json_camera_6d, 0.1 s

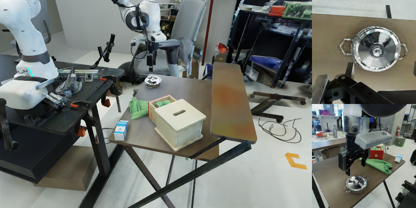R -20 -207 1102, 0 82 58, 18 -57 80, 88. Camera 574, 0 -82 -58
{"arm": {"position": [-0.020, -0.207, 1.102], "rotation": [-0.985, -0.100, 0.144, 0.175, -0.568, 0.804], "gripper": 0.088}}

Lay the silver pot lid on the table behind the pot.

{"arm": {"position": [-0.019, -0.195, 1.110], "rotation": [-0.984, -0.102, 0.144, 0.177, -0.567, 0.804], "gripper": 0.088}}
